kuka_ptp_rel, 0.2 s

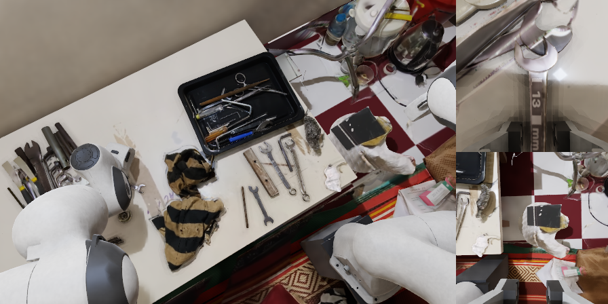R joints -22 -40 -27 -158 -20 119 15, 219 -573 297, -1 0 -100, -6 -100 0, 23. L joints -20 34 5 -127 -9 161 -6, 519 194 11, -1 0 -100, 69 -73 -1, 24. Camera 170 18 1015, 26 -15 -95, -50 -87 0

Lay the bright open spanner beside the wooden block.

R: GRIP(22.9)
L: PTP_REL {A1 0.02, A2 -0.24, A3 0.07, A4 -0.11, A5 0.02, A6 -0.14, A7 0.10}
L: GRIP(25.8)
